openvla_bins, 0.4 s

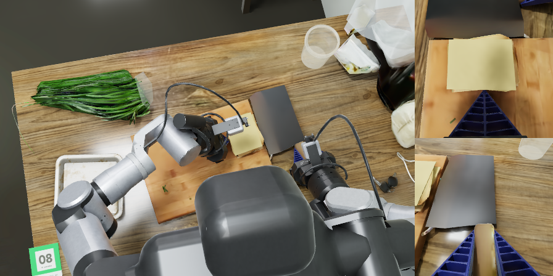R 265 29 1456, -24 -56 79, 93 -36 3, 31. L 56 8 1447, 52 1 85, 32 92 -21, 0. Camera 1444, 0 -22 -97

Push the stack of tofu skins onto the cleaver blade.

128 128 128 128 128 128 0 137 125 129 128 128 128 0
